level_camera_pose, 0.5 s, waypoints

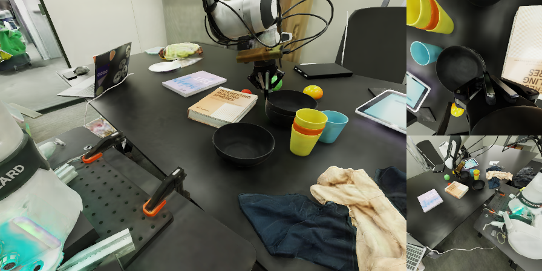R 227 323 686, 20 97 -12, -83 23 50, 3. Camera 407, -2 59 81, 100 3 0
R557581421520597488417523550003

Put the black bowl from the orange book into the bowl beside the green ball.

R558582422521597488417524550000
